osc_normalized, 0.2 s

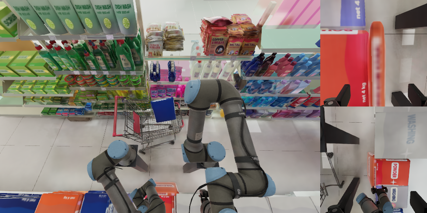R -276 -179 -74, 0 0 -100, -100 -3 0, 88. L -305 151 -804, 22 -6 -97, 98 1 22, 87. Camera -178 13 740, 51 4 -86, 2 -100 -3

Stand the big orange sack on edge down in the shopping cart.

[-0.178, 0.020, -0.075, 0.015, 0.000, 0.000, -1.00, 0.000, 0.000, 0.000, 0.000, 0.000, 0.000, -0.99]
